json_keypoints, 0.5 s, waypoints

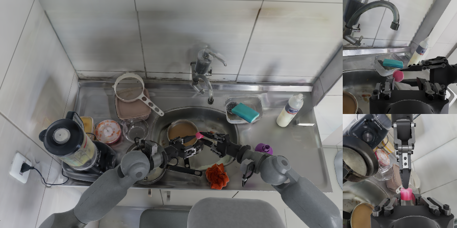R 459 -32 366, 50 79 -35, 59 -2 80, 26. L 437 -17 379, 54 -75 -39, -60 -66 45, 51. Camera 29 55 1435, 44 3 -90, 4 -100 -1
{"right": {"points": [398.2, -126.7, 407.4, 445.1, -31.3, 347.2, 472.5, -32.5, 384.3]}, "left": {"points": [372.5, 72.7, 425.3, 415.3, -40.9, 394.7, 458.2, 6.2, 362.9]}}

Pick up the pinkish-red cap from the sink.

{"right": {"points": [400.9, -148.4, 403.4, 458.8, -58.0, 349.0, 470.7, -58.1, 365.1]}, "left": {"points": [374.0, 74.0, 424.9, 416.8, -39.3, 393.9, 459.2, 7.1, 362.4]}}
